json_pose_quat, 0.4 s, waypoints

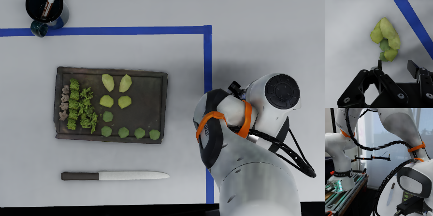R 497 -274 58, 1 -1 -100, 74 67 0, 59. Camera 450 -32 1117, 7 -1 -100, -15 -99 0
{"arm": {"position": [0.497, -0.274, 0.058], "rotation": [0.005, 0.407, 0.913, -0.001], "gripper": 0.059}}

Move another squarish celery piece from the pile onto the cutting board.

{"arm": {"position": [0.493, -0.271, 0.036], "rotation": [0.000, 0.387, 0.922, -0.001]}}
